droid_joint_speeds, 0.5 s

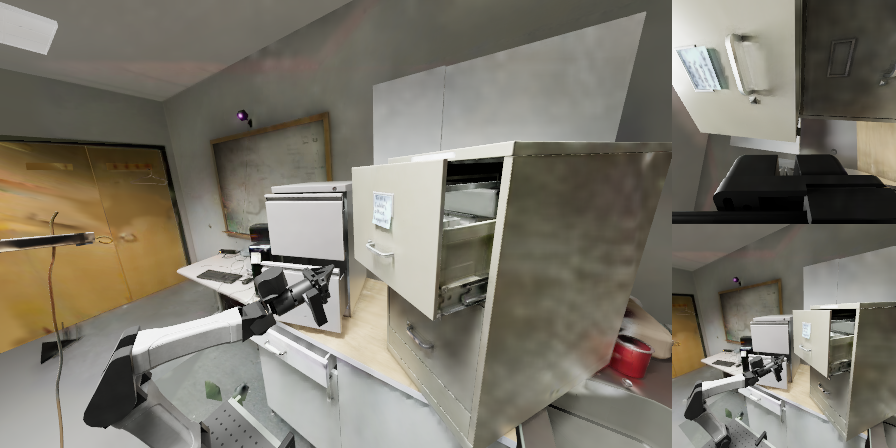R joints -23 72 66 19 5 90, 407 -145 447, 86 -46 21, 20 -8 -98, 0. Camera -88 -501 730, 81 54 -23, 54 -84 -5

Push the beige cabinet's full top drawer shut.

[-0.23, 0.13, 0.15, 0.06, 0.03, -0.01, 1.00]
